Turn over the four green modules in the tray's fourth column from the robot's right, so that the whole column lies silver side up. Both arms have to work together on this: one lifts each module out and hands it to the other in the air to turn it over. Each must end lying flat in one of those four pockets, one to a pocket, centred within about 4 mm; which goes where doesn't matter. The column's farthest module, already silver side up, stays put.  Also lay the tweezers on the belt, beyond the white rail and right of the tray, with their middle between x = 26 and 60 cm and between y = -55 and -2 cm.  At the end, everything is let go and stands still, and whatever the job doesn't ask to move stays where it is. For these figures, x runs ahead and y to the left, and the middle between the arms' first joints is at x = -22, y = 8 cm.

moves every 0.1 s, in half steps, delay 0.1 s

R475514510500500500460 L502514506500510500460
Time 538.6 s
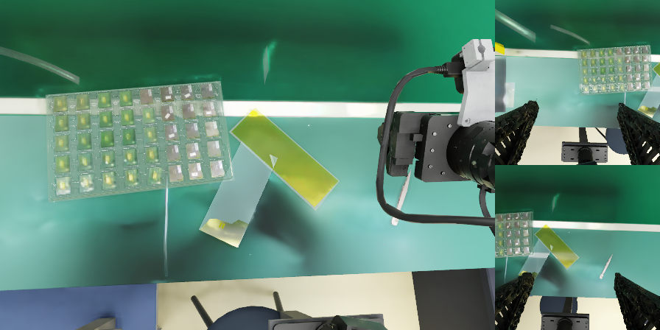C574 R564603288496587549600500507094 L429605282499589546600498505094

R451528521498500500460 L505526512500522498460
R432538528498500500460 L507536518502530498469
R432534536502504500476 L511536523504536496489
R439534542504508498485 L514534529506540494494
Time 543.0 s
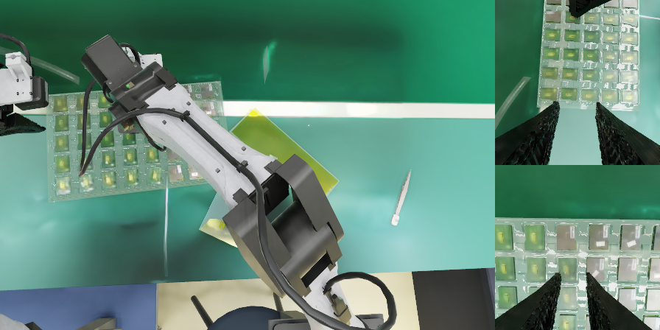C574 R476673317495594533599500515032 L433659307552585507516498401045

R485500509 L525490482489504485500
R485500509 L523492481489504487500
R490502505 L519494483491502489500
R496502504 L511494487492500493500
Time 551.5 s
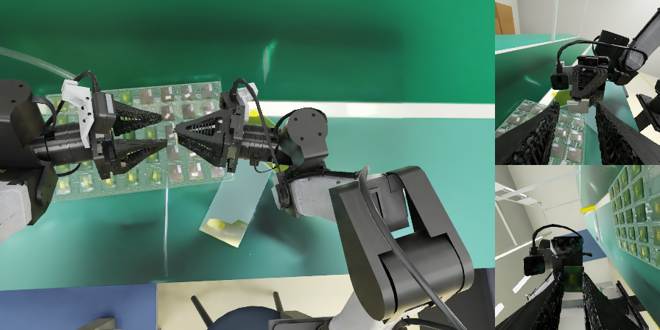C574 R489642298400501509498596474023 L486638297597510524526479406045

R498474506510500503500 L498504498506496500500
R500484504506500502490 L500506496
R500494502 L500506496
R500502500498500500504 L500504496
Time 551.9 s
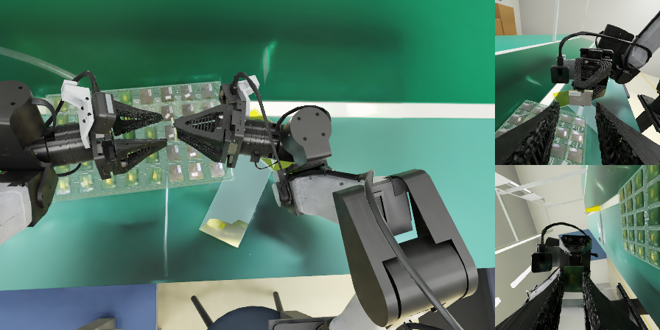C574 R489638298400498509496598479023 L486639297596510525527479406045

R500504500
R500506500498500498490
R500504500
R500504500498500498504
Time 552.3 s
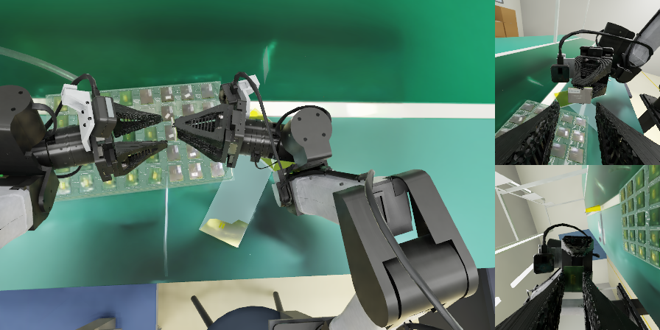C574 R489638298400498509496598480023 L486639297596509526528481406045

R500504500
R500506500498502498490
R500506502
R500506500498500500504
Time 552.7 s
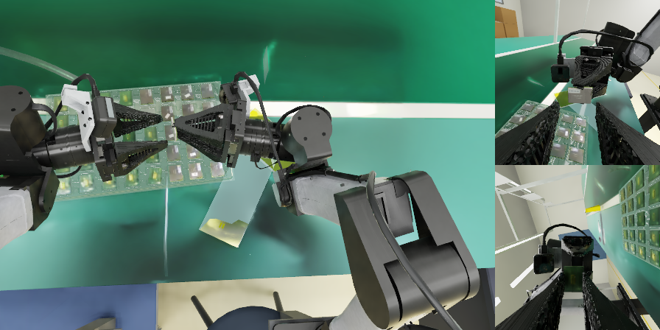C574 R489638298400498509497598480023 L486639297596509526528482406045

R500506500
R500504498
hold
L506500500
L512498501
L516498501
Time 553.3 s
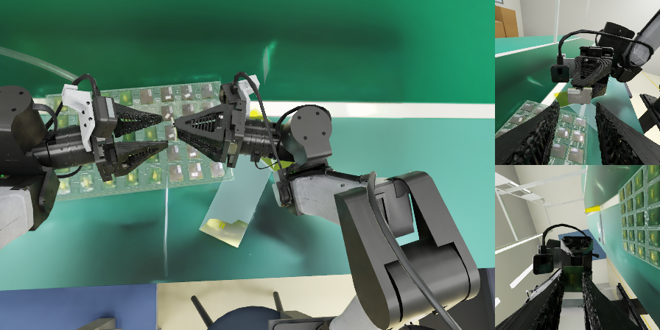C574 R489638298400499509497598479023 L486639296596509526527481406045

L512498501
R500504500500500500490 L510498505
L512498507
R500504500500500500504 L510498507
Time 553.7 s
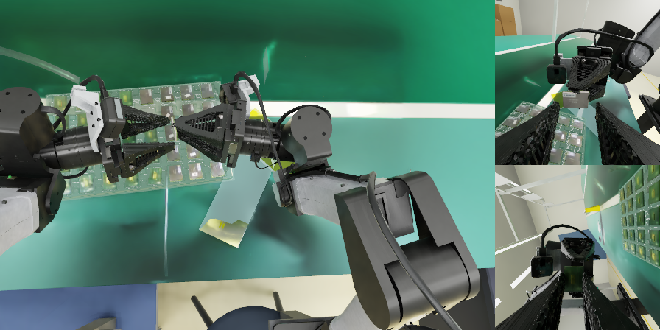C574 R489638298400499509497598479023 L488639296596510525527480406045

R500504500 L506500506
R500504500 L499500508
R500506500 L498500506
R500506500 L498500506
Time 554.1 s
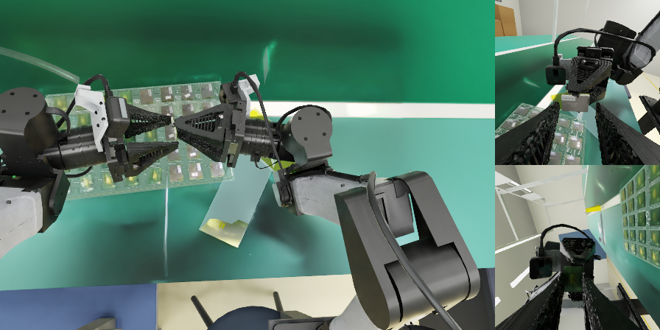C574 R489638298400498509496598480023 L490639296596510525527480406045

R500506500 L498500506
R500504500498500500490 L500500504
R500502500498500500504 L500498504
L500498504
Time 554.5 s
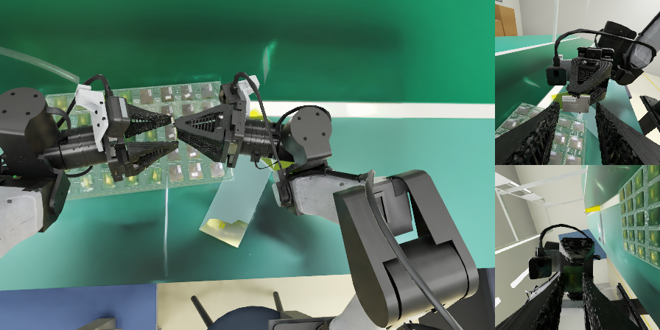C574 R489638298400498509497598479023 L490639297596510526527481406045

L500498502
hold
R500500500500500500490
R500500500500500500504
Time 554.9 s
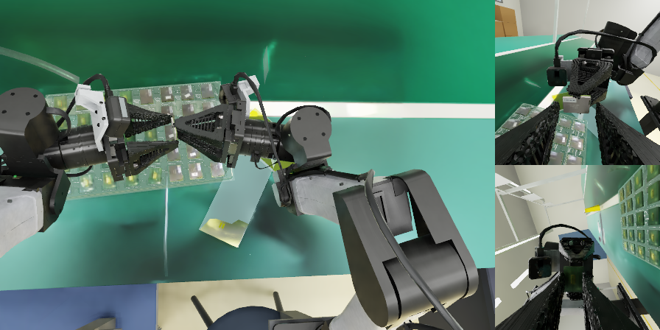C574 R489638298400498509497598479023 L489639297596510526527481406045

L500498502500500500478
L500498502500502500478
L500498502500500500488
R500500500500500500490 L500498500500502500494
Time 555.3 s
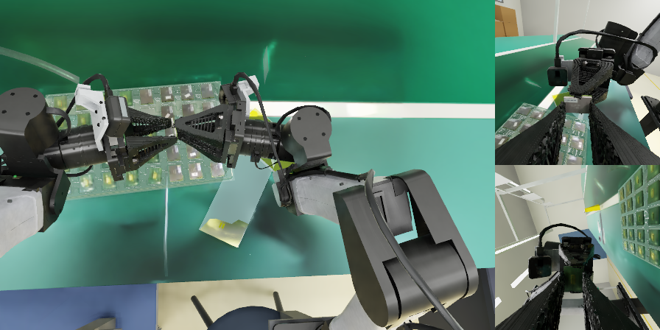C574 R489638298400498508497598479023 L489639297596510526528481406029

L500498500500502500494
R500500500500500500504 L500498500500502500494
L500498500500502500504
hold
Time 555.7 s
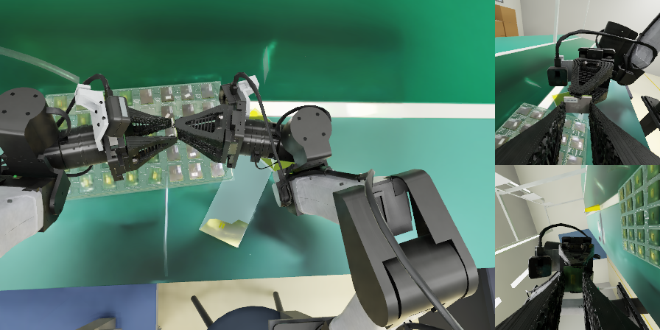C574 R489638298400498508497598479023 L489639297596510526528481406029

hold
hold
hold
R500500500502500500514
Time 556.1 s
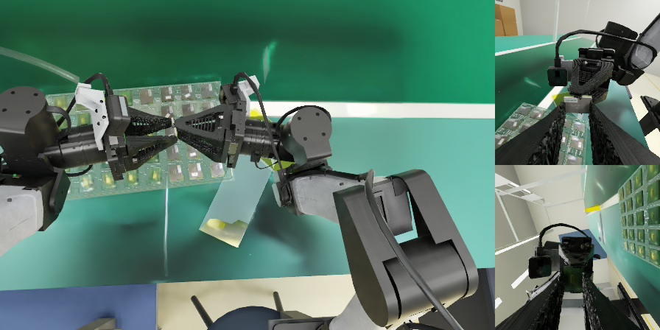C574 R489638298400498508497598478023 L489639297596510526527480406029

R500500500502500500509
R500500500502500500505
hold
L500502496
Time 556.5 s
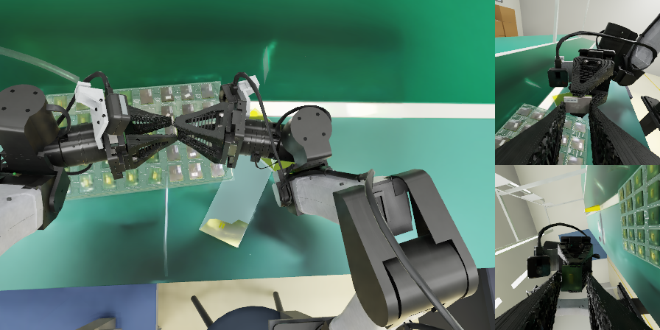C574 R489638298400498508497598478032 L490639297596510526527481406029

L500502496
hold
R514504503 L492502495
R528504508 L484500493
R535506510503502492500 L484502493497502508500
R536504506505500484500 L484500495497502514500
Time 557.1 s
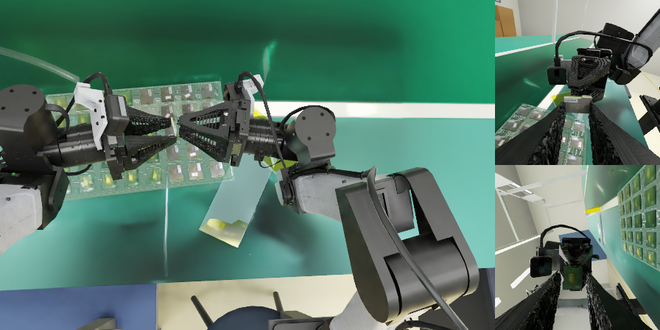C574 R492639300400498510496598480032 L489639297596510525526481406029

R528504502505498478500 L488496495499502522500
R526494498508498476500 L488492493500504526500
R524494502510498475500 L484500495498504532500
R524502502508498474500 L480514497493502540500
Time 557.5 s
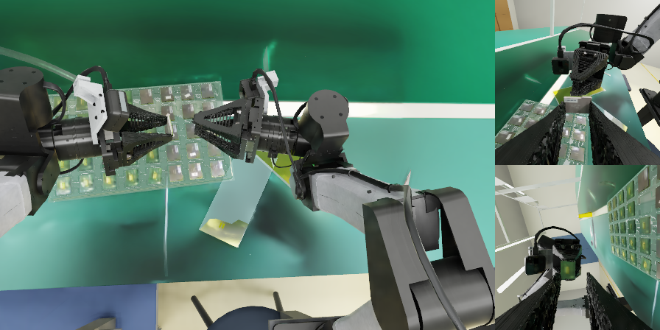C574 R497640301401507512505599485032 L488638298596518522525483405029

R526510500506498470500 L476526498491502548500
R530512496504498468500 L474536500488502555500
R534512496508500462500 L472550502484504559500
R538514496511502457500 L472564504480504563500
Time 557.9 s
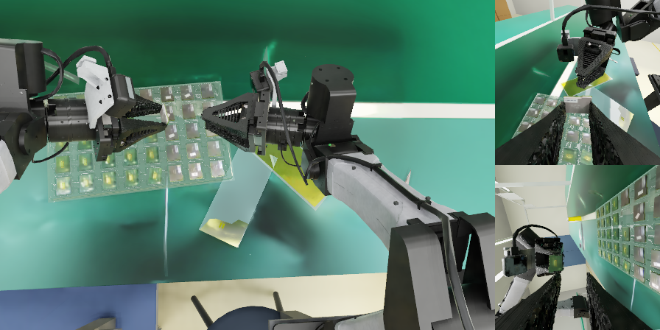C574 R501642304403519512518598491032 L485636302591536522526491404029

R538518494511502453500 L470570504478506563500
R539522492513502451500 L472568504480506565500
R537522490513502449500 L472566506482508565500
R535522492515502449500 L469566508482506565500
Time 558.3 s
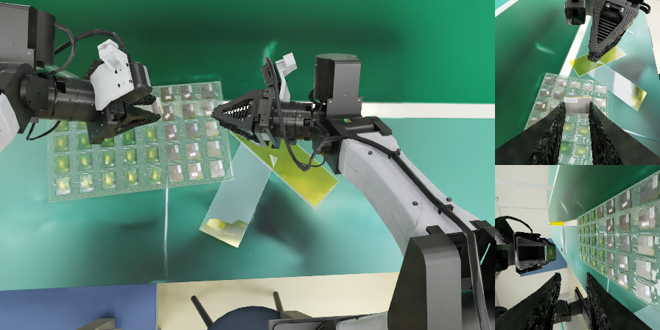C574 R506646307409538516539592499032 L482643307578561518526494404029

R532516498517502449500 L467568512484506565500
R528514502519502449500 L465568514484506565500
R524514504519502449500 L465570514484506565500
R516514503521502449500 L465570514484506565500
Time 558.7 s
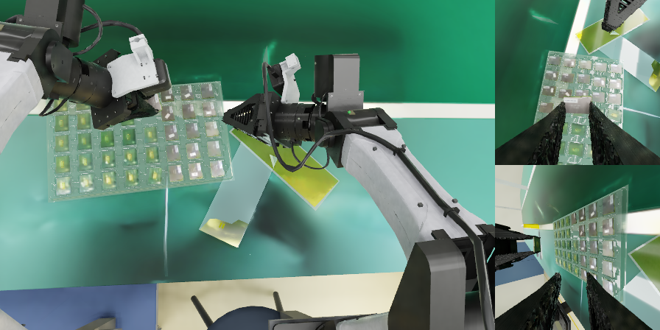C574 R511653309421558522560580505032 L479650312558580512524498403029

R508516505521500449500 L463572510484506565500
R508514507521502449500 L463572508484506565500
R510502505516502463500 L462572504486504565500
R510488503512502477500 L464566500486504561500
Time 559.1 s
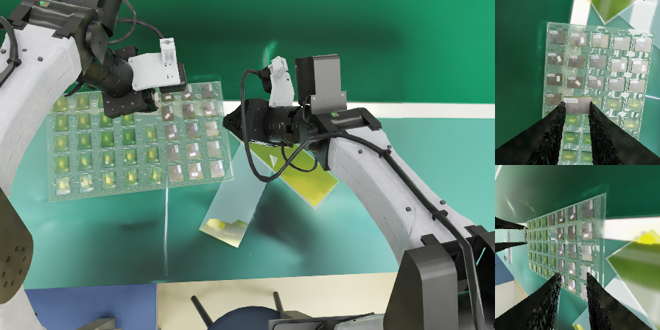C574 R512660309436572527577563512032 L477660317535594507520500402029

R508478503509502489500 L466552494489502551500
R504474498507502492500 L468542494489500541500
R500472496504500496500 L469536490492498534500
R498472496 L473532490492498528500
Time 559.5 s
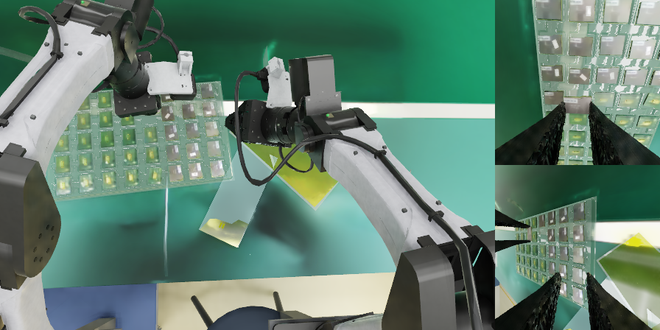C574 R513661310442576529581557512032 L476667319516599503516501401029

R496474494 L479532489492498526500
R496480496 L483530489493498522500
R496488496 L485530491493498522500
R498498496 L484528493495498520500
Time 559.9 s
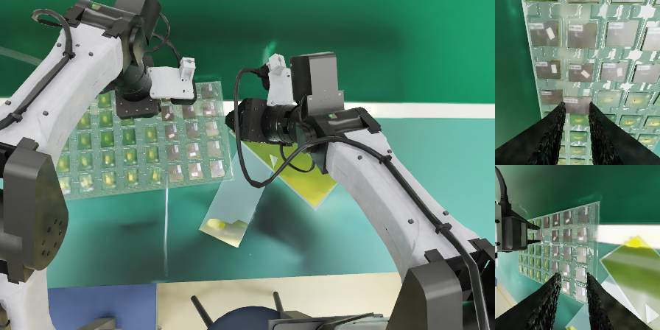C574 R513658310442575531581557514032 L474671318508600502515501401029

R500502496 L484524493495496520500
L486518493495496516500
L488514493495496514500
L488510493497496512500
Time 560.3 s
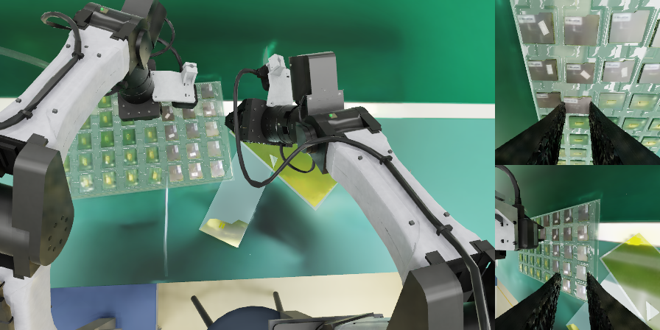C574 R513658310442576530581556514032 L474673318504600501514500401029

L488508493497496512500
L491508491495496512500
L491508491495496510500
L493508492495496508500
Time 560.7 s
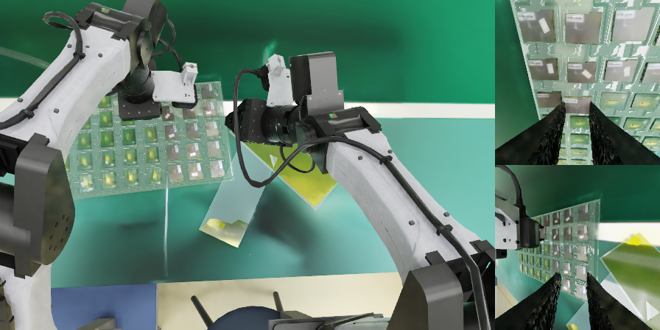C574 R513658310442576530581556514032 L473673319503600502515501401029

L491506491496496506500
L493502492496496506500
L496502494
L498502496
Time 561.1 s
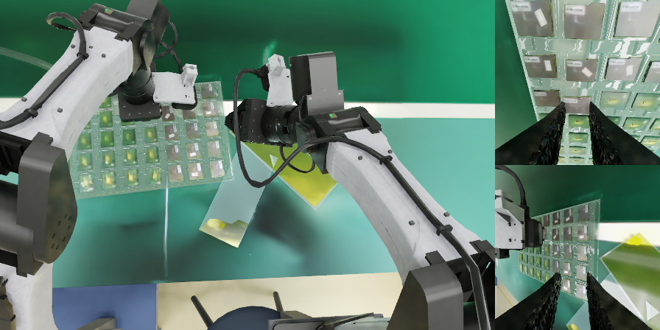C574 R513658310442576530581556514032 L472674318500600500516500401029

hold
hold
hold
hold
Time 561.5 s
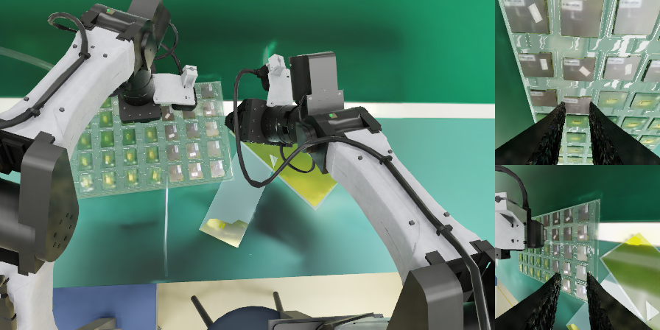C574 R513658310442576530581556514032 L472675317499600499517499401029

L504500500
L508502499
L506504498
L506506498
L502504500
L500504500
L500504500
L502504500
L502504500
L500504500
L500504500
L500504500
L500504500
L500504500
L500504500
L500504500
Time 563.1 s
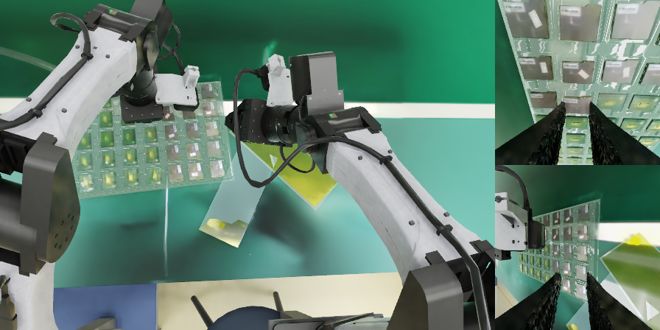C574 R513658310442576530581556514032 L473675317499600499517499401029

hold
hold
hold
hold
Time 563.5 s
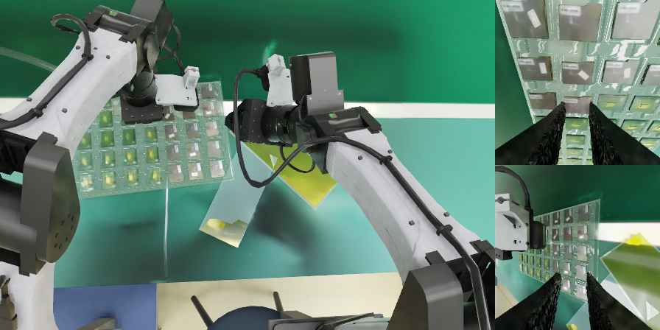C574 R513658310442576530581556514032 L473675317499600499517500401029

L500500500498500500514
L500500500498500500506
hold
hold
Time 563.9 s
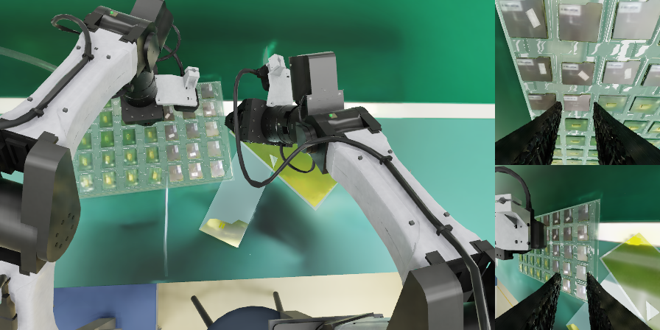C574 R513658310442576530581556514032 L473675317499600499517499401037

L502496500
L502494500
L502494502
L502482504504500498500
L502472504506502496500
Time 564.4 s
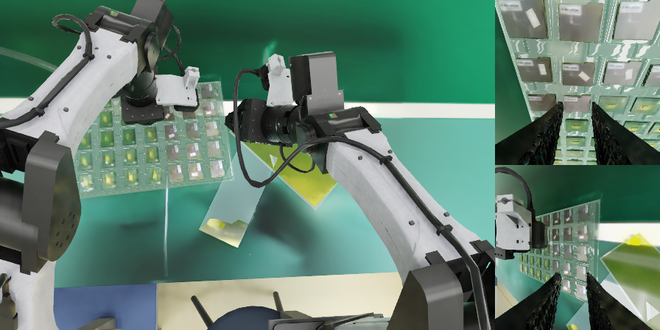C574 R513658310442576530581556514032 L473676318499600499517499401036

L502456504510502497500
L503438508514500495500
R470502500501500492500 L498426504513500483508
R440504498501500484500 L492412501512500469508
R432504500501502480500 L492414497510502465505
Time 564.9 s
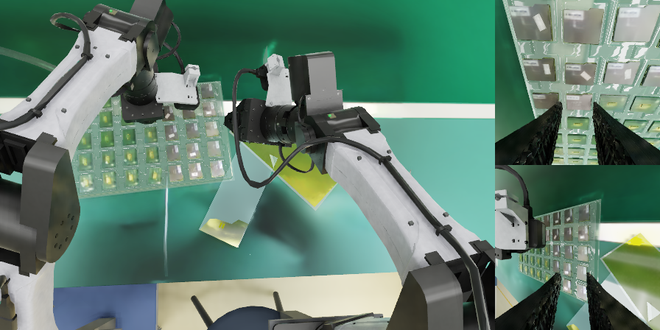C574 R511657309443576530582556514032 L474673318501600501517501401040

R428512503502504474500 L471424484507504460500
R437528506498510468500 L460440465501506458500
R451542507494512466500 L466450462501508460500
R456552499490512463500 L458450461503510460500
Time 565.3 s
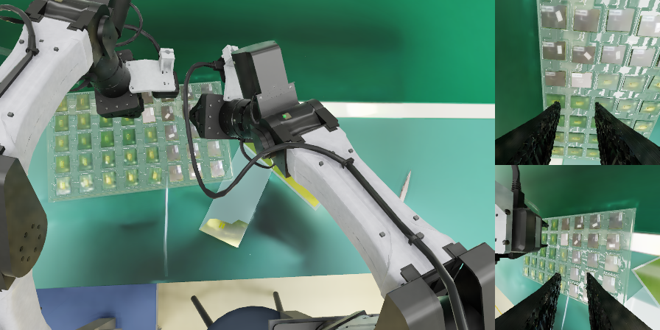C574 R495653310447578533585549521032 L467666317517598502520499402043

R466560496491514459500 L455450457505510458500
R466560494491512457500 L449450451507512458500
R469564490491512455500 L441454448507510460500
R477566490491512453500 L441456448508512462500
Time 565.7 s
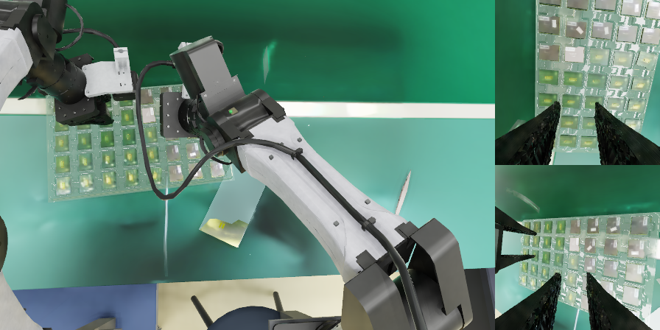C574 R484655310456583534590539521032 L456663312533594501521494402043

R485568491491512451500 L445460446506512464500
R495570490491512451500 L445462444506512466500
R503570488493510453500 L451464445506512468500
R513568487493510455500 L461466447506512472500
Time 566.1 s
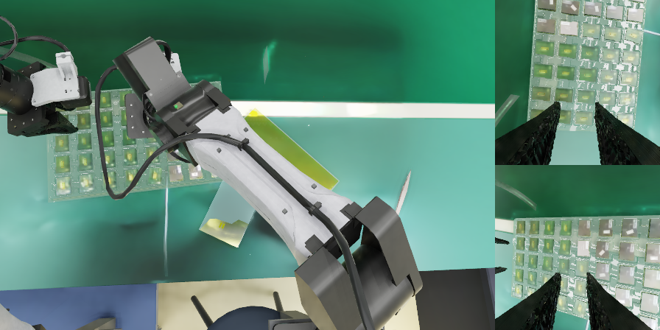C574 R475658311468588536595526520032 L443662307546589502520492402043

R519566487493510457500 L475470450506512474500
R523558489492508463500 L491474459503510480500
R525562488492508467500 L506478468503508484500
R525566488494506470500 L514480475501508486500
